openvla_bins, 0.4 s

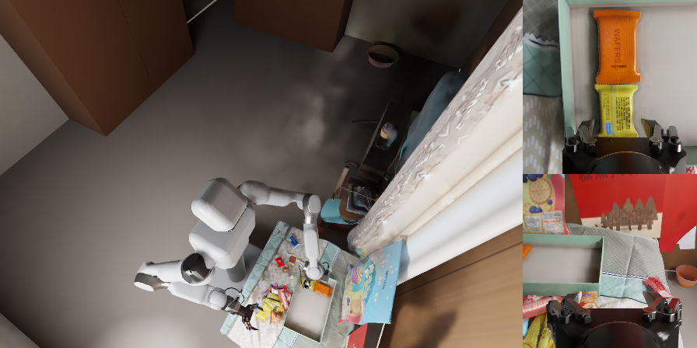R 5 786 1510, 77 55 33, -35 79 -51, 88. L 278 663 1743, -1 54 84, -40 77 -50, 68. Camera 1858, 0 -54 -84

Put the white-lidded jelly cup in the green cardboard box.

128 128 128 128 128 128 255 102 91 93 118 145 153 199
